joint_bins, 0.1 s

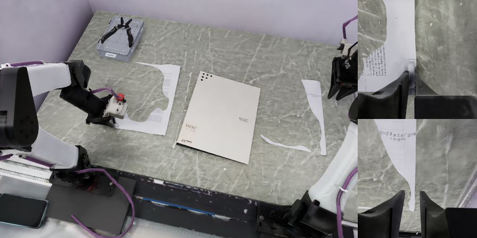R joints -14 136 125 -77 -1 -14, 425 -417 78, 5 1 -100, 0 -100 -1, 23. L joints 14 83 38 -53 34 105, 192 284 23, 2 -58 -81, -100 -3 -1, 8. Camera -107 -7 717, 46 10 -88, 21 -98 0

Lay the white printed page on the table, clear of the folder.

128 128 128 128 128 128 66 128 128 128 128 128 129 0
